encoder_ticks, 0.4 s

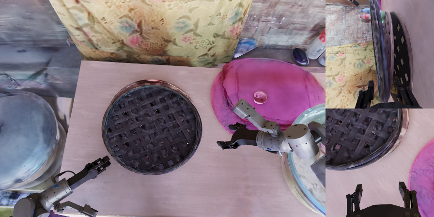R joints 114 79 -113 -113 75 47 32, 413 -198 152, 32 56 -77, 81 -58 -9, 71. L joints 45 30 -31 -122 45 -55 -10, 315 213 93, 63 -76 -14, -12 7 -99, 40. Camera 123 6 948, 43 2 -90, 5 -100 0
3347,2941,765,760,2900,2585,2411,71,2555,2389,1697,658,2560,1417,1931,40

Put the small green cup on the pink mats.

3345,3004,766,647,2889,2520,2415,72,2568,2408,1699,656,2563,1432,1948,40
